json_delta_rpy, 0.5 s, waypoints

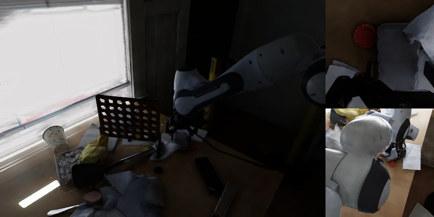R 746 -20 18, 0 0 -100, 72 69 0, 77. Camera 285 591 653, 58 -62 -53, -72 -69 1

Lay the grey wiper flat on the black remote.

{"arm": {"position": {"x": -1.6, "y": 0.6, "z": -0.6}, "rotation": {"roll": 0.1, "pitch": 0.2, "yaw": 0.0}, "grip": 0.42}}
